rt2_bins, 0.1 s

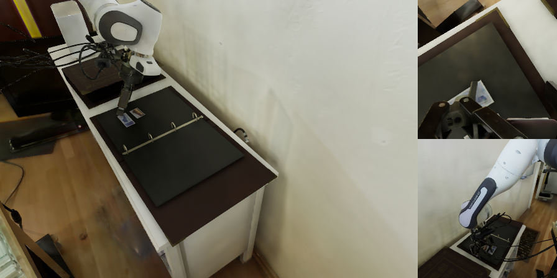R 491 149 16, -44 16 -89, 62 77 -17, 80. Camera 182 -589 570, 50 52 -69, 70 -72 -3

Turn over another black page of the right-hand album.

0 128 126 128 128 128 128 25
